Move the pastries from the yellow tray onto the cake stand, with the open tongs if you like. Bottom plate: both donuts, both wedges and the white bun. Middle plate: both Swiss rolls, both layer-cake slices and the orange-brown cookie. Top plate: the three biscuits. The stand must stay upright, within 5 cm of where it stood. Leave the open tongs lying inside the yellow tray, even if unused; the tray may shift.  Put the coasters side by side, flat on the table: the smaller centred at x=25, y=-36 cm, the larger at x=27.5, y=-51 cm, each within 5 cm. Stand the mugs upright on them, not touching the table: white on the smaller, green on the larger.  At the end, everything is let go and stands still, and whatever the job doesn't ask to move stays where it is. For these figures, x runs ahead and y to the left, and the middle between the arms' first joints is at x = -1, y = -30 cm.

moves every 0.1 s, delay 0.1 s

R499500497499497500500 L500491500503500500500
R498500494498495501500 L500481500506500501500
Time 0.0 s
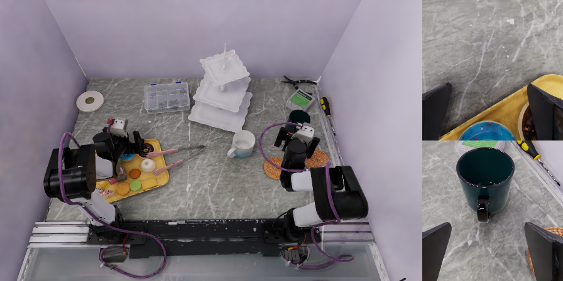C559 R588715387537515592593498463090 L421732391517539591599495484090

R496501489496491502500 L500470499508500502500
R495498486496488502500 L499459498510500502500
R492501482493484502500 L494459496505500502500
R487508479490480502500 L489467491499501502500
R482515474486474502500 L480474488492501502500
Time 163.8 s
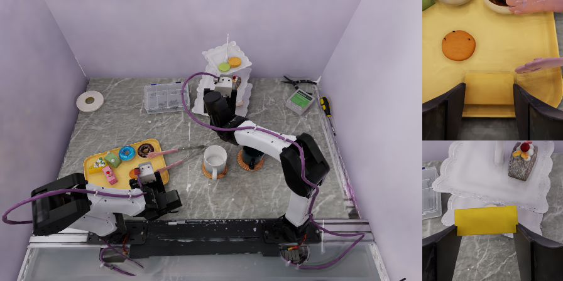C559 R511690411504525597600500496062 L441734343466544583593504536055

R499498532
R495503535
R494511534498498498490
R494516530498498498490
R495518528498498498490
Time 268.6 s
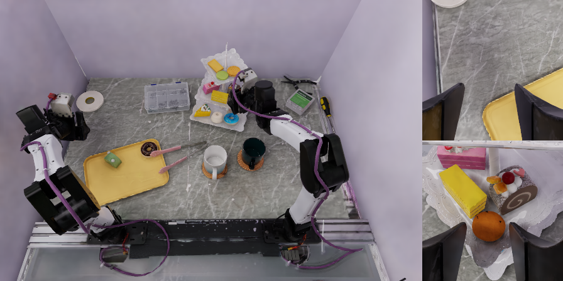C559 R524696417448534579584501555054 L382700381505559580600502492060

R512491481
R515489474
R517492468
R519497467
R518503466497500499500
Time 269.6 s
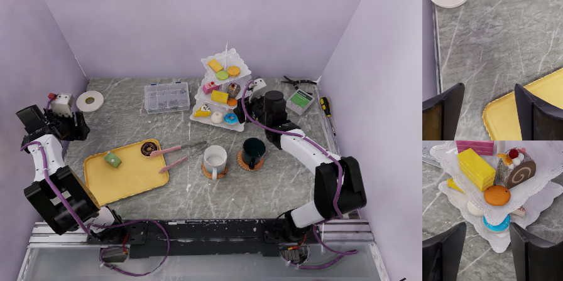C559 R528691402448530580584501555054 L382700381505559580600502492060

R473509464498500500500
R469510465499501500500
R459510464500500501500
R450508464501500501500
R441506466502500502500
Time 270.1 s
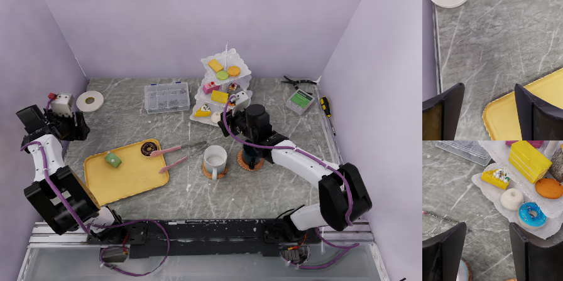C559 R511692388443530576580501560054 L382700381505559580600502492060

R436509468502500502500
R432514473501499501500
R430511478501499502500
R427503482503499503500
R425500483504498504500
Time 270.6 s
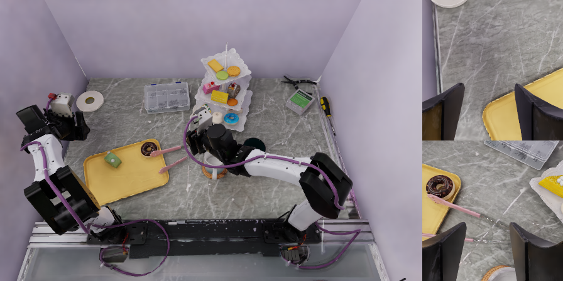C559 R481698373435530570573500568054 L382700381505559580600502492060

R424503483504497504500
R424508483503496503500
R425511485503495503500
R425512486503494503500
R431513488503494503500
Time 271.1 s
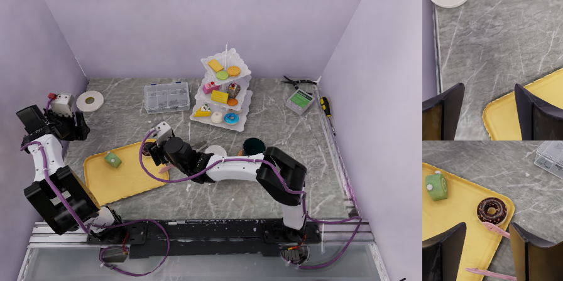C559 R448701364427525564566500575054 L382700381505559580600502492060

R436514489502493502500
R444514491502493502500
R450514493503493502500
R458516495503492501500
R464518495502492500500
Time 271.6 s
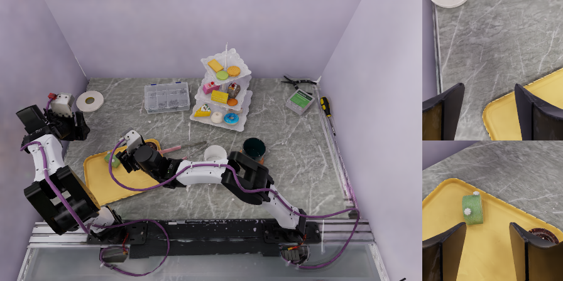C559 R423707360421519558560502580054 L382700381505559580600502492060

R472516496502492500500
R478514498503493499500
R487509498503495499500
R493504498503496499500
R498501498502497499500
